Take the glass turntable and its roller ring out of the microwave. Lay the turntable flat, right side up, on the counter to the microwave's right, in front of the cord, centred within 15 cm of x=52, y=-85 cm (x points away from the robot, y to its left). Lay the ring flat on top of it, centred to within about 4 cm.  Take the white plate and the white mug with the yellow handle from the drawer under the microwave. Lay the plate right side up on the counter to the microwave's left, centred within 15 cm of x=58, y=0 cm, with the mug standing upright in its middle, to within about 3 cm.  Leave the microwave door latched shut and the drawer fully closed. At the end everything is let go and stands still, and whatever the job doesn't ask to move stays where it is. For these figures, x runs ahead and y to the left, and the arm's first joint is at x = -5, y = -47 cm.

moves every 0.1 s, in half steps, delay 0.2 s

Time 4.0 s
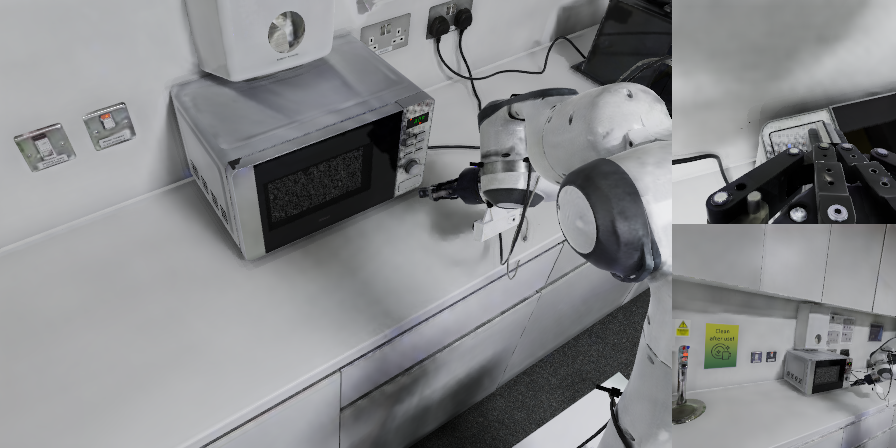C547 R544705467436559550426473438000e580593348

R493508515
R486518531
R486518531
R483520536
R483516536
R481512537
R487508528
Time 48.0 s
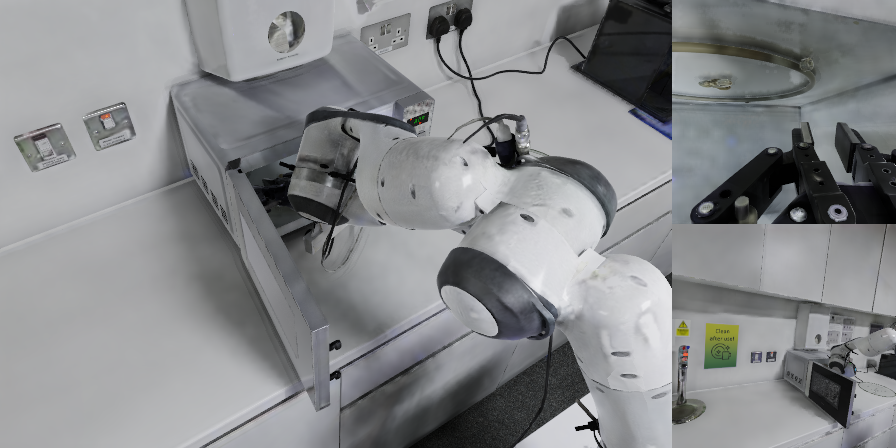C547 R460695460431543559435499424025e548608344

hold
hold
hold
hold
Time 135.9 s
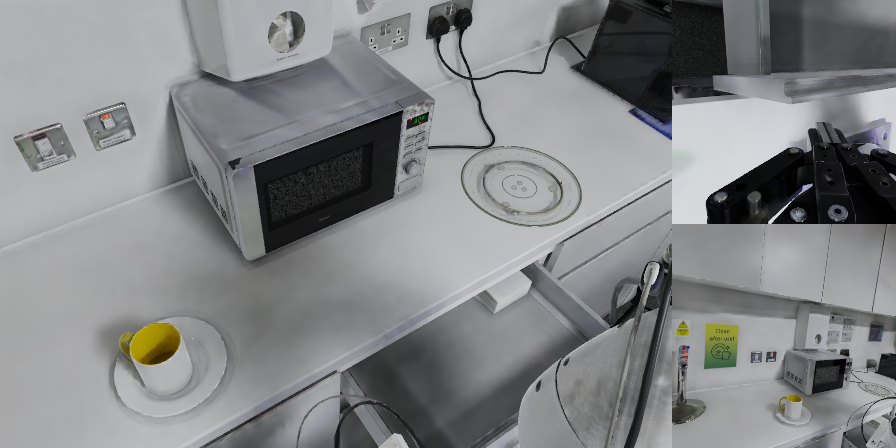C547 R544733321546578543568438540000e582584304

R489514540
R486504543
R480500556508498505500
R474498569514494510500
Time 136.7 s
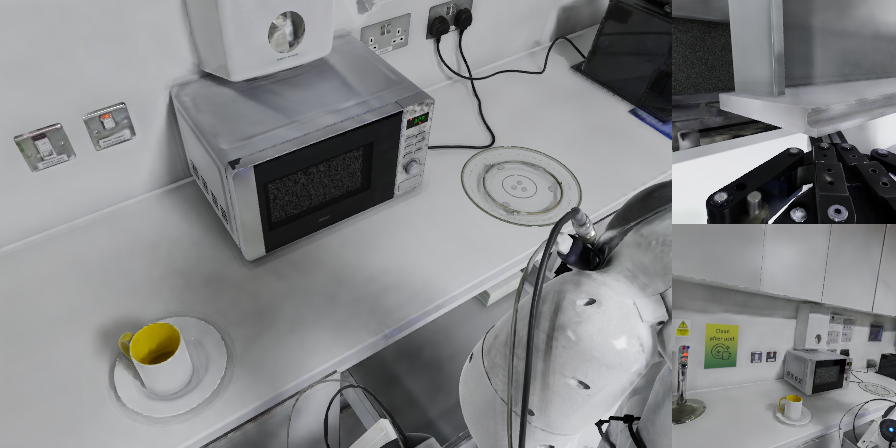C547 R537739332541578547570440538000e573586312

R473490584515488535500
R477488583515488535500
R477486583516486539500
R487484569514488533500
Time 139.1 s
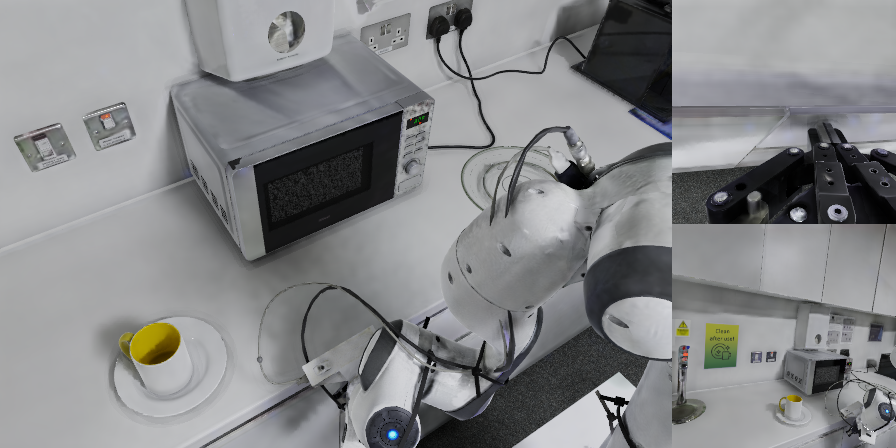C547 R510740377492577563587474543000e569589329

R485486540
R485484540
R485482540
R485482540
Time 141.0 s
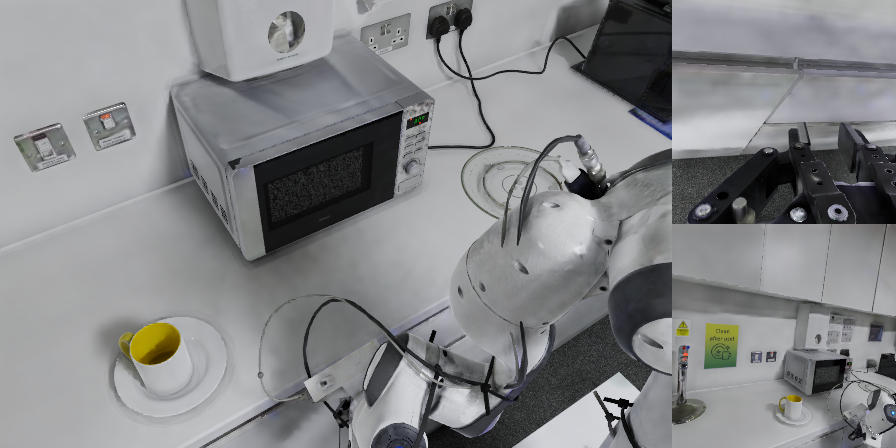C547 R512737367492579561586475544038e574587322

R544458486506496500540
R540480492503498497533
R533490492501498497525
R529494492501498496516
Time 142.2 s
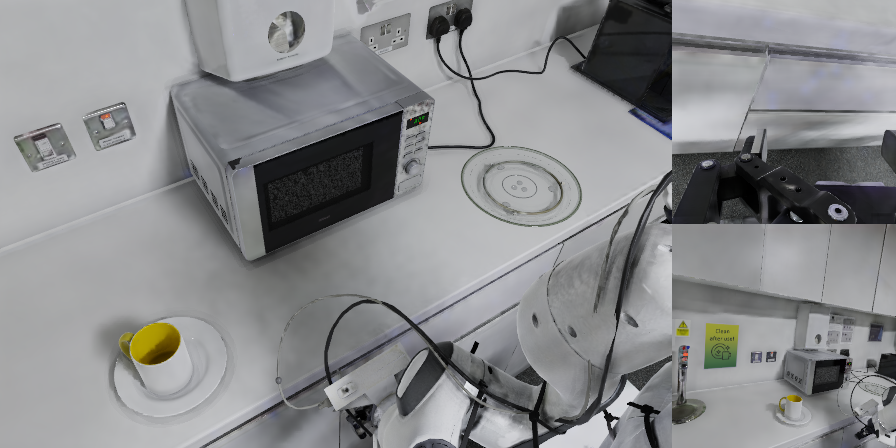C547 R519728363490577564586474544088e587583309

R497506499
R497506499
R497506499
R497506499
R497504499
R496504499
R496502501
R494500502
R494498502
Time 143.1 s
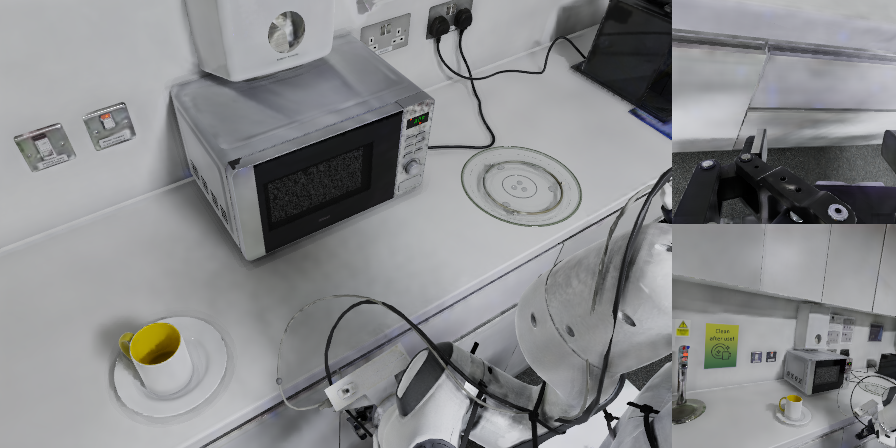C547 R519729363491577563586474545088e587583309

R494498502
hold
hold
hold
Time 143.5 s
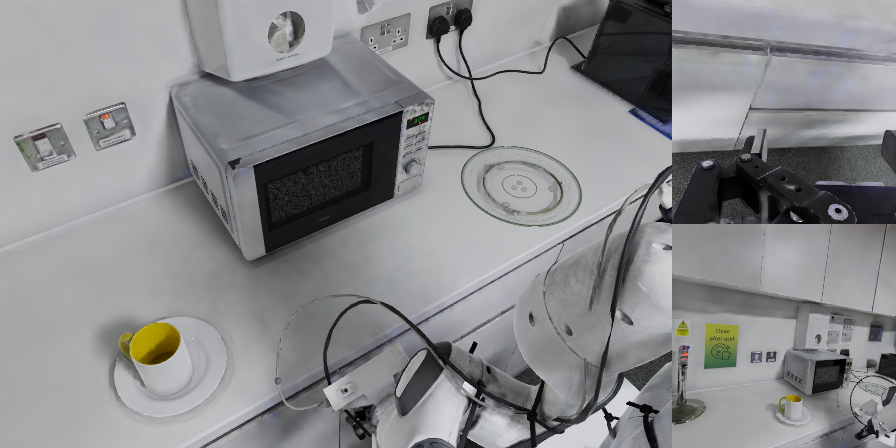C547 R518728363491577563586474545088e587583309

hold
hold
hold
hold
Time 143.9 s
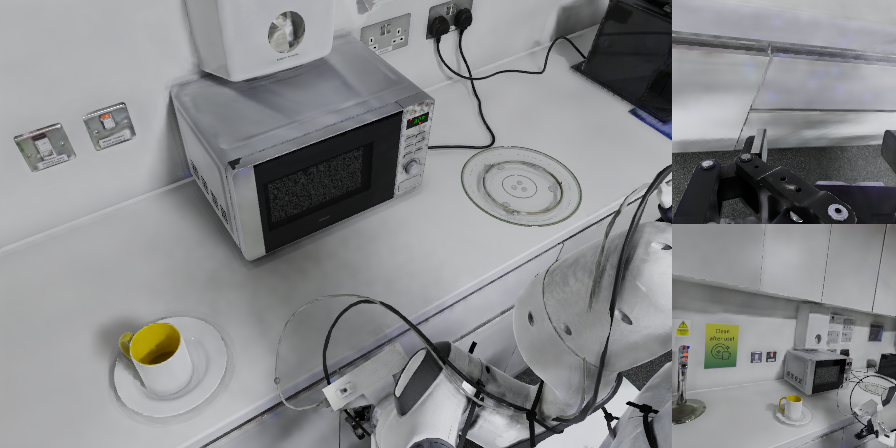C547 R518729363491577563586474545088e586583310

hold
hold
hold
hold
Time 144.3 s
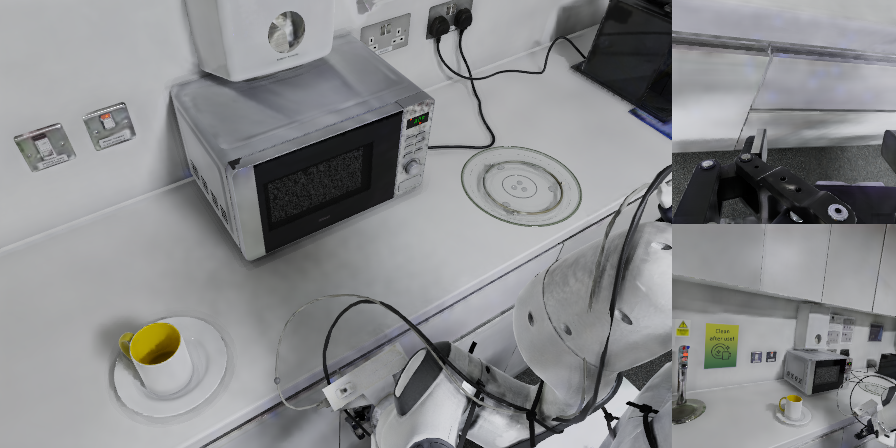C547 R518729363491577563586474545088e586583310

hold
hold
hold
hold
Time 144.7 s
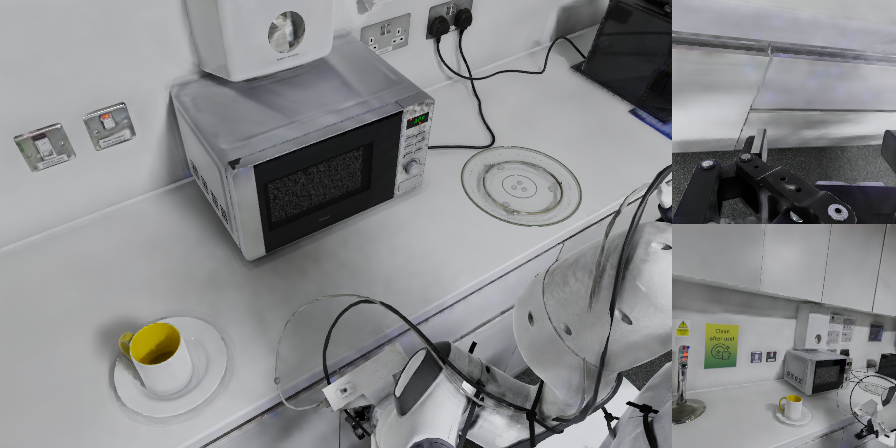C547 R518729363491577563586474545088e586583310

done
